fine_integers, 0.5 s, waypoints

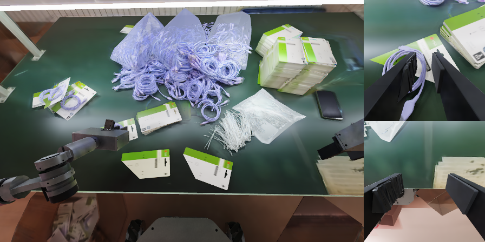R 339 -443 136, -2 1 -100, 0 -100 -1, 72. L 468 257 25, 65 -6 -76, -9 -100 0, 24. Camera 194 -9 552, 52 3 -86, 2 -100 -2
33852,-44261,13619,-31291,76,277,7198,46806,25687,2471,29152,-1258,10725,2408

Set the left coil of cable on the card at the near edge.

33854,-44259,13621,-31293,78,286,7198,48029,25534,6699,29145,-1264,10707,2422
